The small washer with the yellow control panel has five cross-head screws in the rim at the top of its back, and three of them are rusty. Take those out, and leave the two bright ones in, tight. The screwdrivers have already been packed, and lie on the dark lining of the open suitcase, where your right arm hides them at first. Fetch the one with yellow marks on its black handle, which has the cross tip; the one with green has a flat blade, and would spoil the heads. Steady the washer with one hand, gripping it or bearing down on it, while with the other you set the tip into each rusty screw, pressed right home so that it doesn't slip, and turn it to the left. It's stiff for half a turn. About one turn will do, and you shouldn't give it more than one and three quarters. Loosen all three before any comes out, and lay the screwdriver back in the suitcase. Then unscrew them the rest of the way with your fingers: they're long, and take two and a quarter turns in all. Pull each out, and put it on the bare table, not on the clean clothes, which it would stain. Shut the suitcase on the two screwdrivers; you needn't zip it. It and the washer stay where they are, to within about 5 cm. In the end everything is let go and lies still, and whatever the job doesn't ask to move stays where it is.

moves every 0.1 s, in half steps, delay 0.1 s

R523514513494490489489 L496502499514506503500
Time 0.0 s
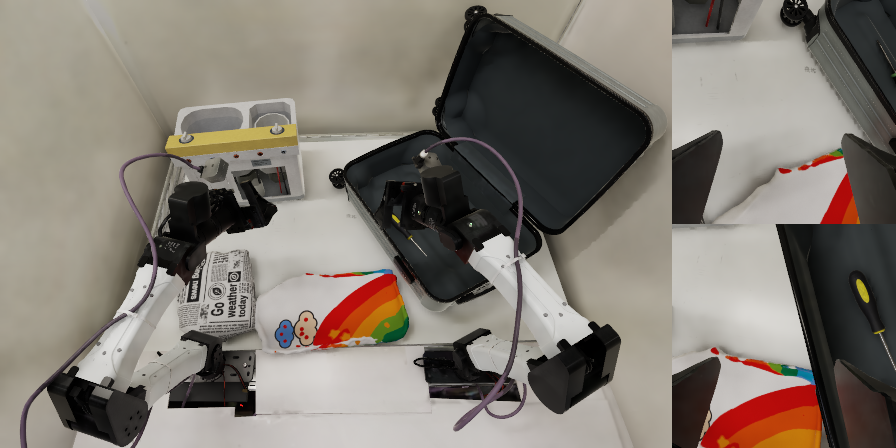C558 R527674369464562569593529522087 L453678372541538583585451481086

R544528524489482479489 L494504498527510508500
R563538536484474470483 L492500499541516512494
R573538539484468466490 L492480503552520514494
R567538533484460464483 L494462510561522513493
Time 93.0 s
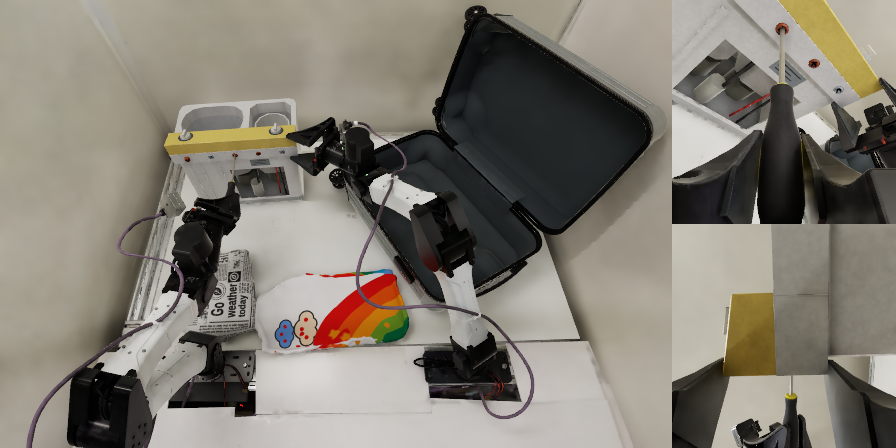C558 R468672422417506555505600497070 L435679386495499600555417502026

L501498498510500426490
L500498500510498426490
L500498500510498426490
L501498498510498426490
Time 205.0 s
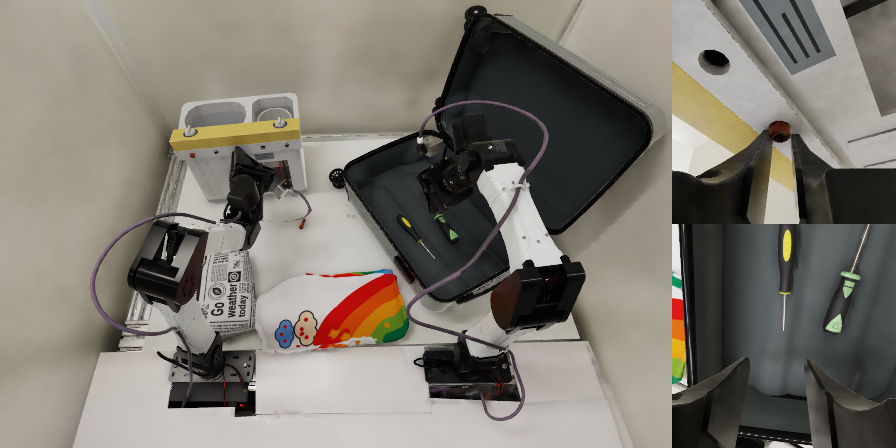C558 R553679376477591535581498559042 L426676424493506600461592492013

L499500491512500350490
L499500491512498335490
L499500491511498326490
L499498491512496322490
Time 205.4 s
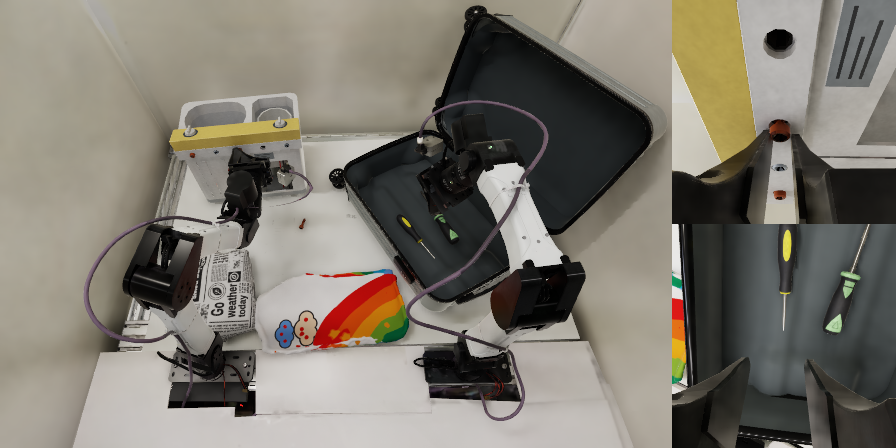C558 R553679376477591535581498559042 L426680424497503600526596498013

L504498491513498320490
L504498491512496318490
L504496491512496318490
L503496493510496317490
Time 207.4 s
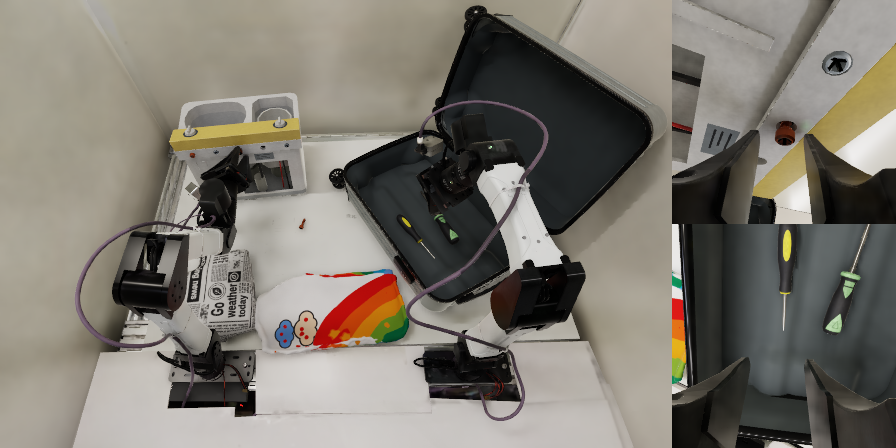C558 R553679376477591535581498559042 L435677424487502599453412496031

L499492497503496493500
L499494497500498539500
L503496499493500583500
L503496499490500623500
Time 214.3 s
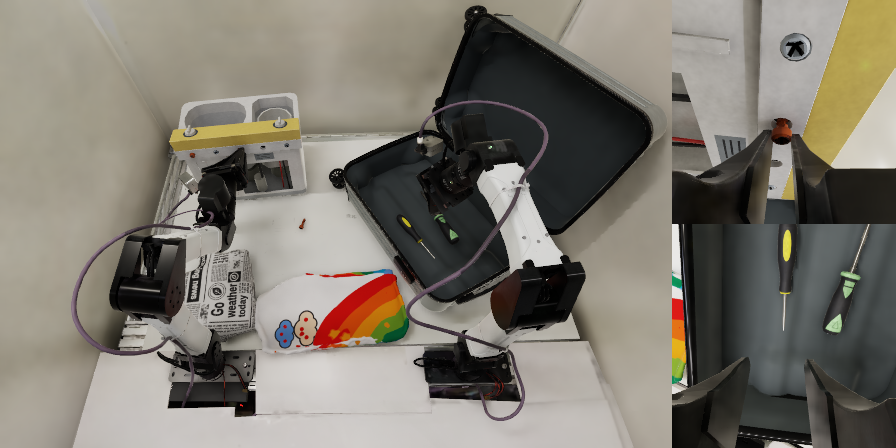C558 R553679376477591535581498559042 L436677424486500599468405496013

L499502476504500457490
L499504476503500475490
L500504478503500486490
L500504478504500491490
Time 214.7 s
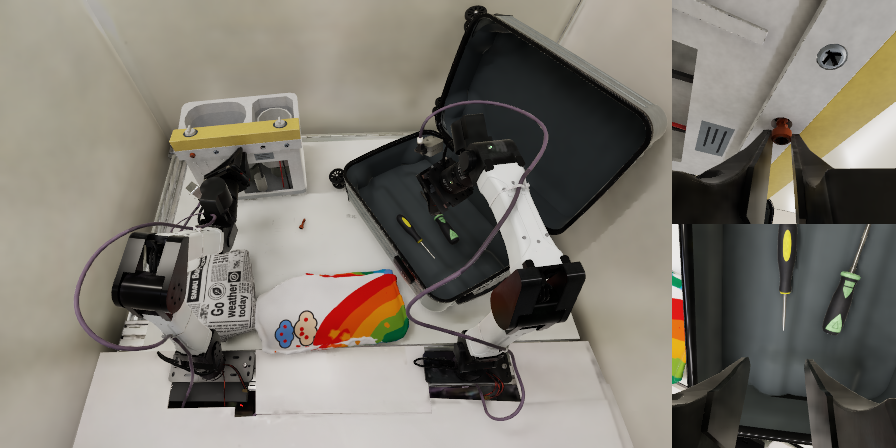C558 R553679376477591535581498559042 L436676423486502599453412495013

L499504480502500494490
L499504480
L499504480
L500504485
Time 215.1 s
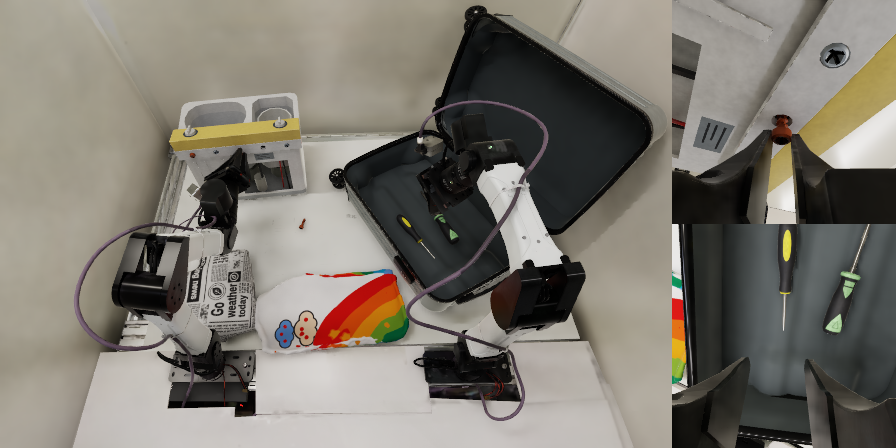C558 R553679376477591535581498559042 L436676422486501599451413494013

L498504488
L498504495
L499504497
hold
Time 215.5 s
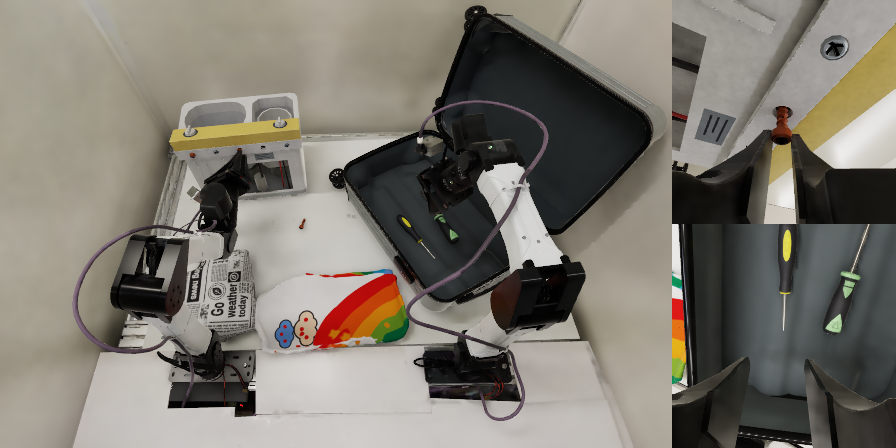C558 R553679376477591535581498559042 L436676421487500599450414494013

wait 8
L501502477498498506490
L502502451497498512490
L504502435497498523490
L505500438498500532490
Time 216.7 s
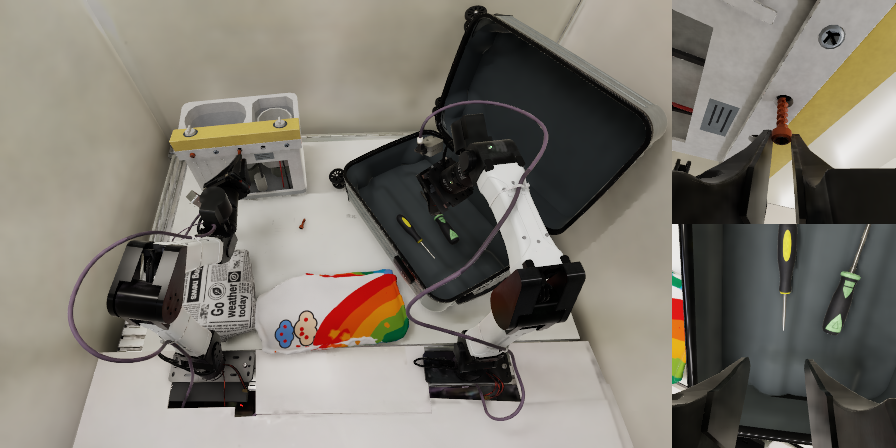C558 R553679376477591535581498559042 L436676415485502599452412494013

L508498464495502573490
L508502484489502614490
L507506498485502647490
L505510504483502663490
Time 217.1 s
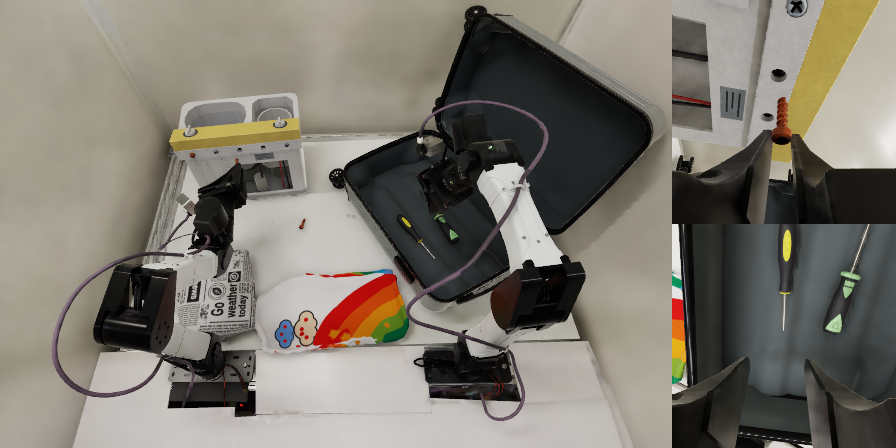C558 R553679376477591535581498559042 L436677409485499599489401497013

L505502509482504671490
L506490513485506675490
L506482513486506677490
L501482513487506680490
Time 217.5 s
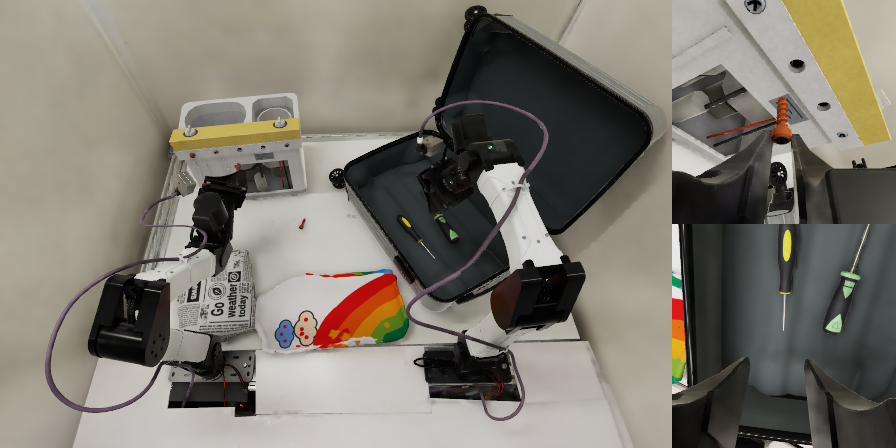C558 R553679376477591535581498559042 L436683408490499599562422506013

L517506500481512635490
L534524490477518590490
L537526489478518549490
L545532485476518529490
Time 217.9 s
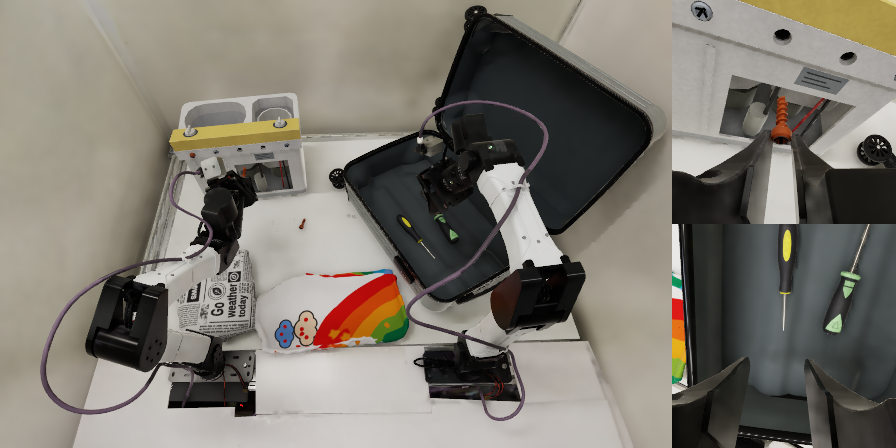C558 R553679376477591535581498559042 L439690405497507600594465505013

L550536483474520518490
L551528486477520510490
L558528484476520508490
L562530484474522505490
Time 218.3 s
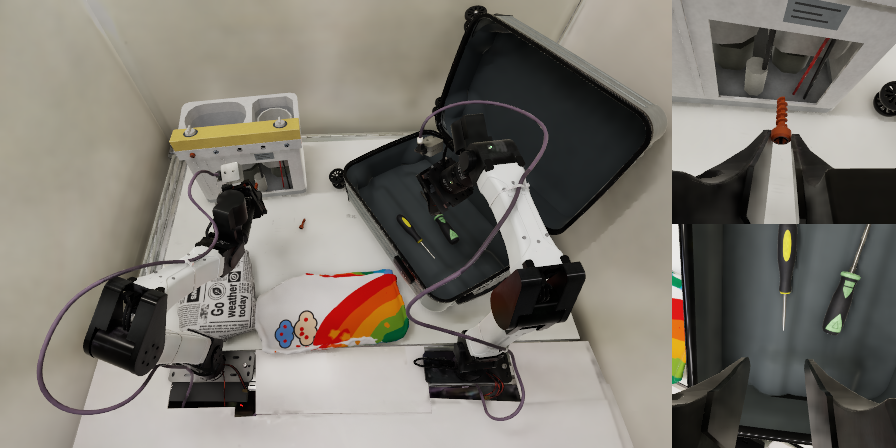C558 R553679376477591535581498559042 L443700399502522597596473504013

L559522487480520503490
L558536489476522501490
L557550492470520499490
L550544498475518499490
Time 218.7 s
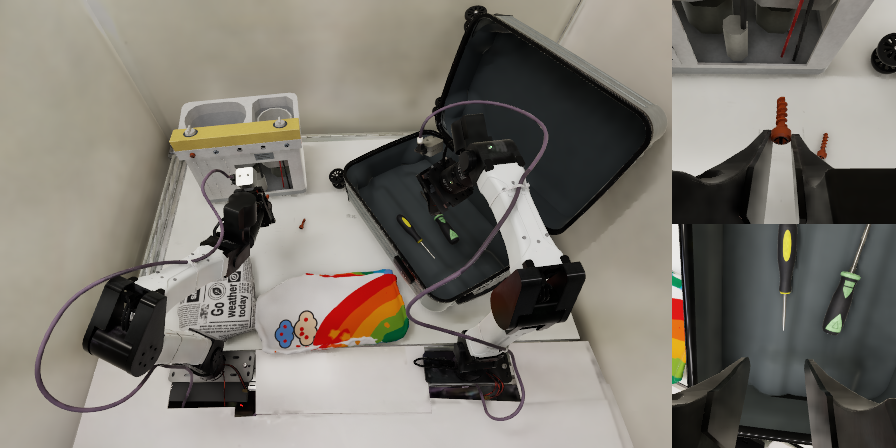C558 R553679376477591535581498559042 L449706394509535593597477499013

L545560505471516497490
L537570510468514498490
L534566518471512497490
L528568522473512498490
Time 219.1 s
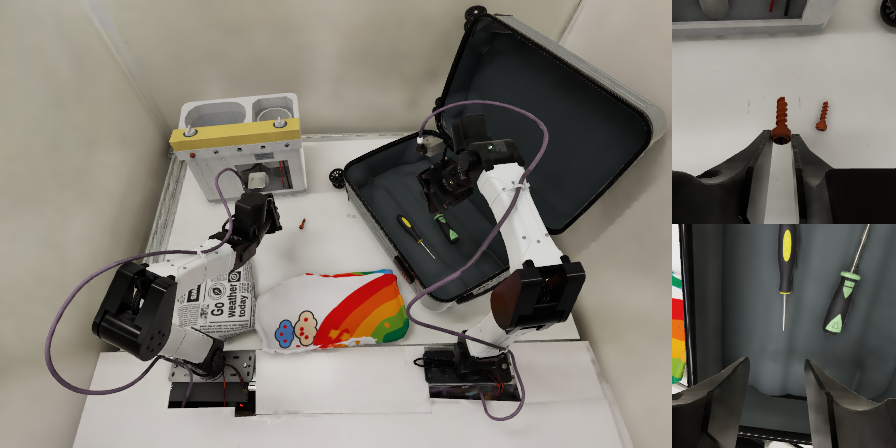C558 R553679376477591535581498559042 L454718392514550586598479496013

L522562521478510496490
L518554526481508495490
L512546529484506496490
L515524527491506494490
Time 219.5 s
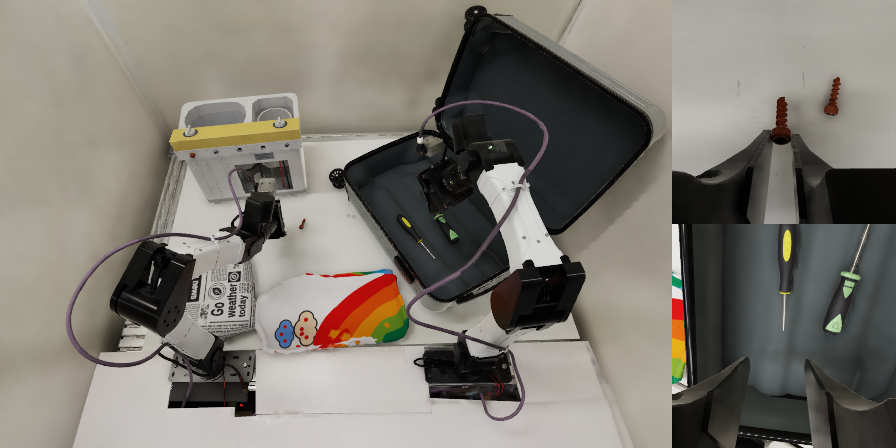C558 R553679376477591535581498559042 L454729391515561578598481496013

L516516526496506494490
L514512525498504493490
L514514525500504494490
L513514527500502494490
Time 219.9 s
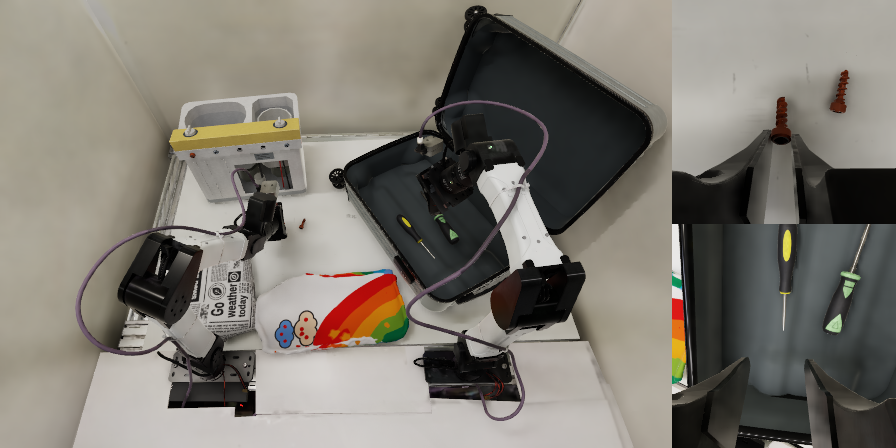C558 R553679376477591535581498559042 L454733391516564575598481496013

L514510529503502493490
L514508531505502493490
L514510531505502493490
L512508530507502492490
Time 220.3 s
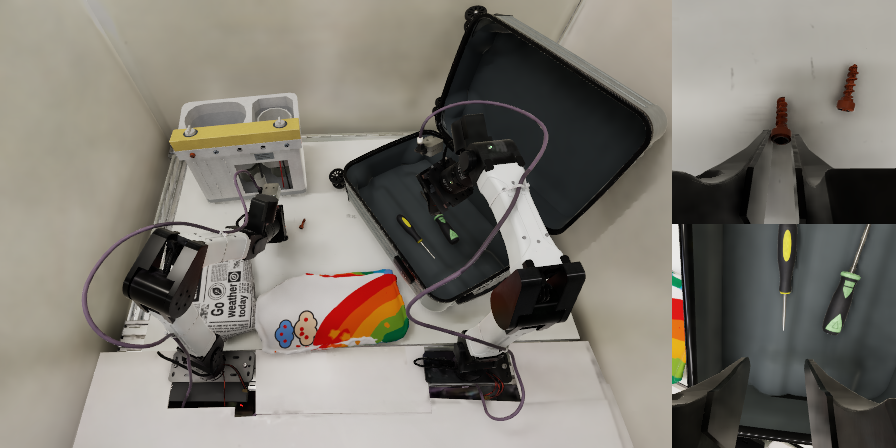C558 R553679376477591535581498559042 L455736391516565574598481496013

L512504529507502492490
L511500526505502493490
L509500521505502493490
L510502519502502494490
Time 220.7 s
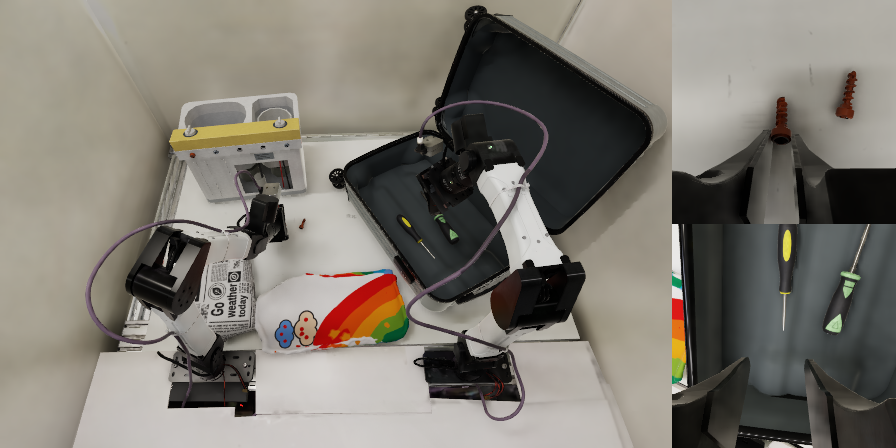C558 R553679376477591535581498559042 L455736392516564575598480496013

L510502519502502494490
L508502518502502494490
L508500518502502494490
L507498514
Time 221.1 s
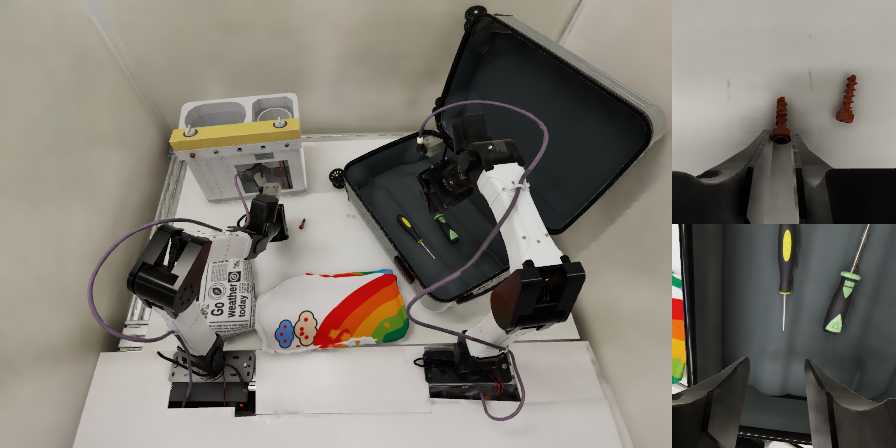C558 R553679376477591535581498559042 L455737393517563576598479495013

L505498509
L503498503
hold
hold
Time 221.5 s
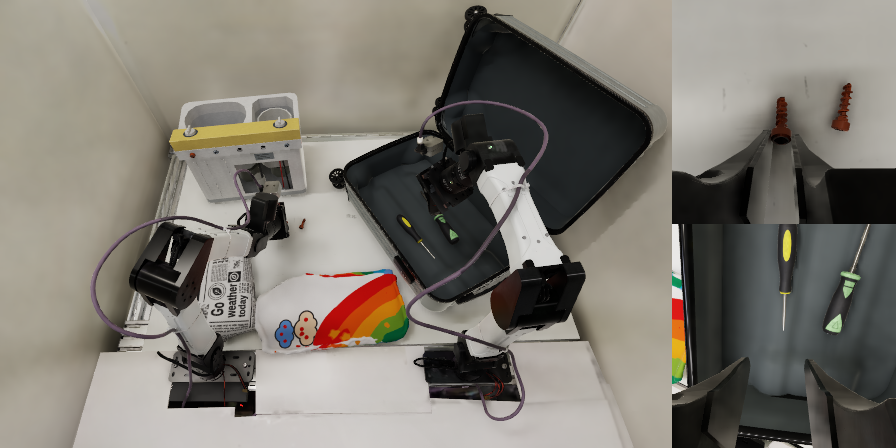C558 R553679376477591535581498559042 L456737394518563576597478495013

hold
L500498500500500500520
L500500500500500500520
L498500499500500500518
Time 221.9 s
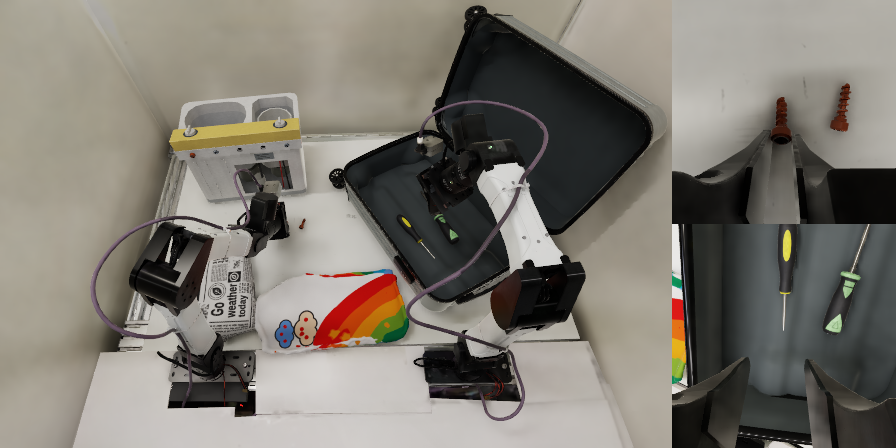C558 R553679376477591535581498559042 L456736394519563576597478494030

hold
hold
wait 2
L497458490502500501500
L494416483504498501500
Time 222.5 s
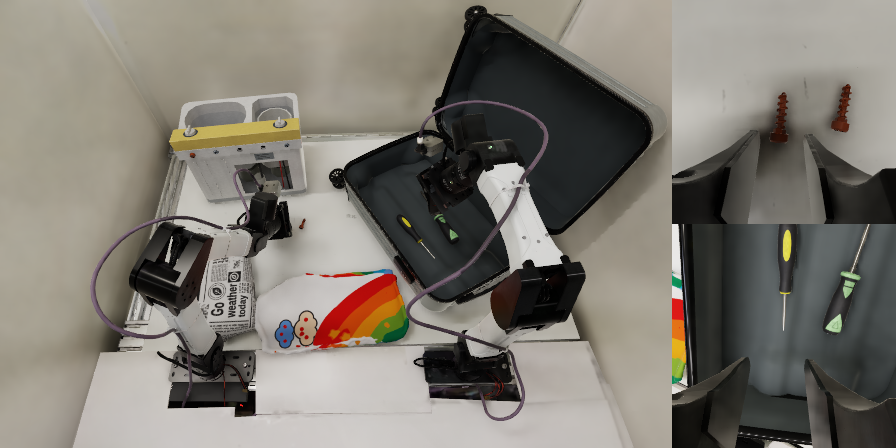C558 R553679376477591535581498559042 L456737394519563575597478495031

L464386488515496506500
L439366502531494508500
L408380511540490514500
L384406510539486520500
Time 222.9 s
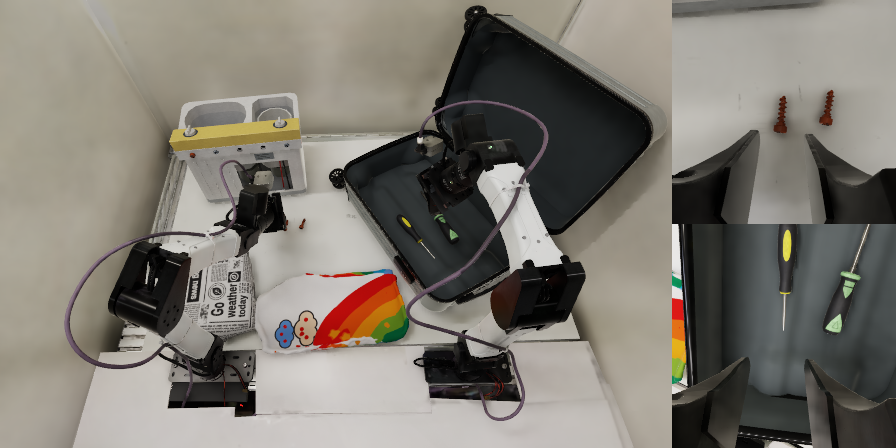C558 R553679376477591535581498559042 L450717396517553583597477494031

L376428503538486524500
L381428502542488525500
L385416508547490523500
L390404512551492522500
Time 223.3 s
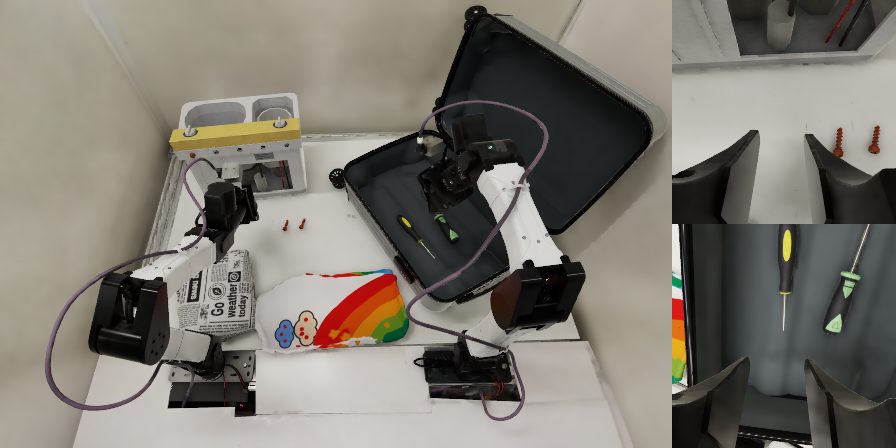C558 R553679376477591535581498559042 L430706398504539592599487501031

L393400516554494521500
L397400515554496521500
L402400513553496523500
L405396512553496523500
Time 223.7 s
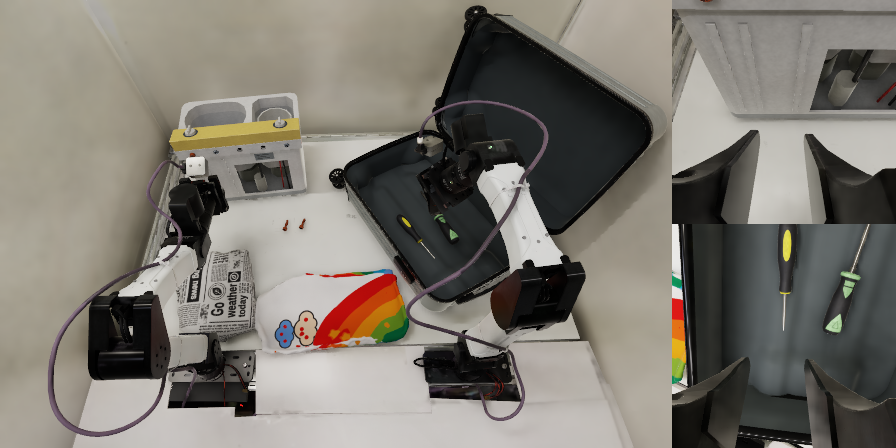C558 R553679376477591535581498559042 L410693403493517598599494508031

L444420506536506566500
L478448500518512608500
L507476498500512642500
L515494495488510661500
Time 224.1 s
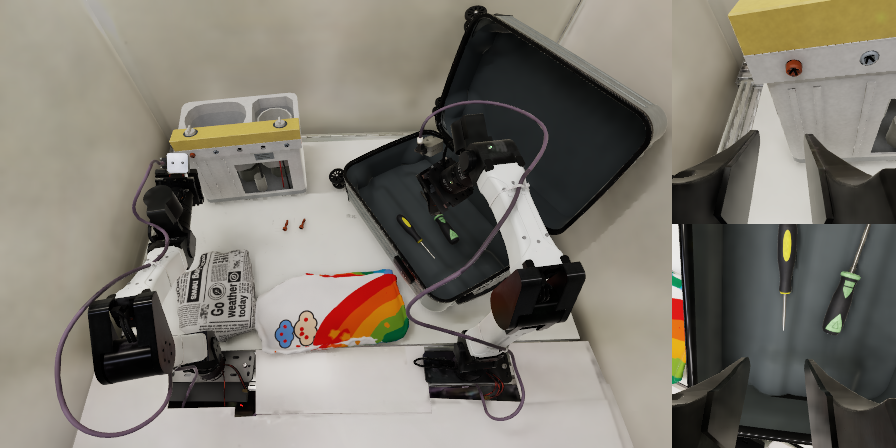C558 R553679376477591535581498559042 L400682405493501600596528506031

L505502493485504668500
L495506491485500675500
L490508492484498676500
L495504491486498677500
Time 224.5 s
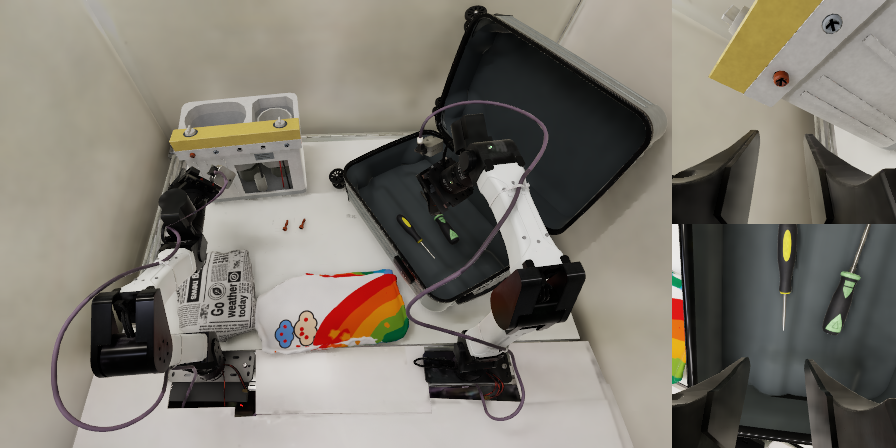C558 R553679376477591535581498559042 L398680406496506600549587497031

L497496490488498678500
L502490490490500679500
L504488489495500631500
L506486490499500585500
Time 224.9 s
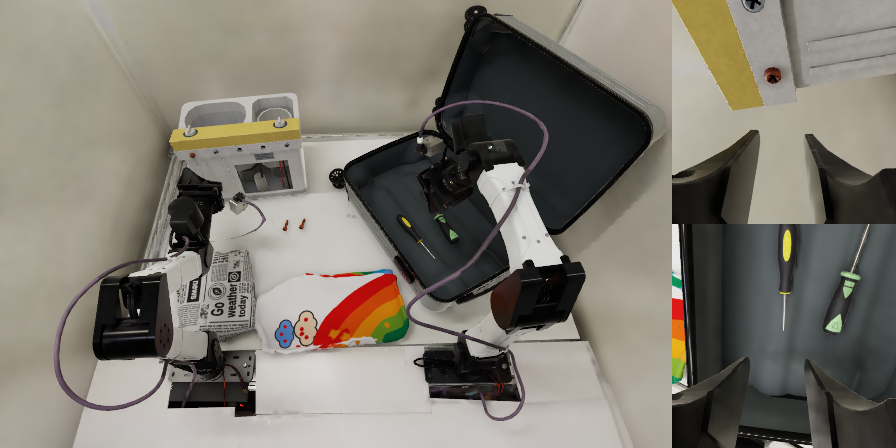C558 R553679376477591535581498559042 L397678406493510599472595488031

L506486490504500545500
L504490489504500523500
L503496488503500514500
L503502488503500510500
